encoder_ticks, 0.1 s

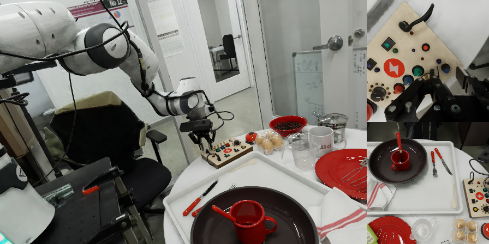R joints 31 83 0 -62 0 145 -16, 604 361 52, 0 0 -100, -72 69 0, 36. Camera 240 -475 551, 31 88 -35, 87 -41 -27
2398,2992,2044,1345,2051,3697,1864,36

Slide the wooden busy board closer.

2398,2988,2044,1336,2052,3700,1863,36
